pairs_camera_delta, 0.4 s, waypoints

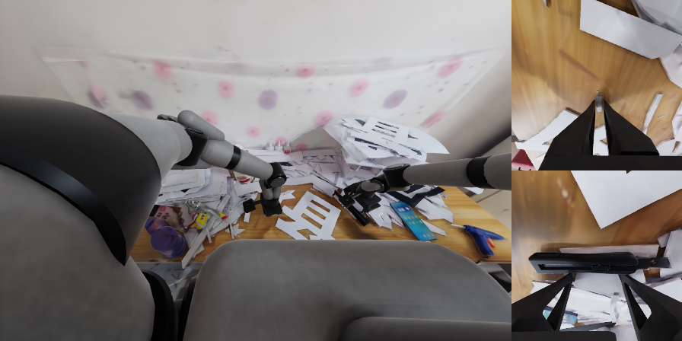R 452 153 647, 12 68 72, -36 -65 67, 78. L 59 187 625, -1 71 71, -21 -69 69, 13. Base. Camera 588, 1 -70 -71

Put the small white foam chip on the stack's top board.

R: position x=-2 y=+4 z=-2 rotation rx=+0.1 ry=-0.5 rz=-0.6 grip=-16 | L: position x=+2 y=+0 z=-4 rotation rx=-0.3 ry=+0.4 rz=-0.1 grip=-11 | base forward=+0 left=+0 turn_left=+0.0
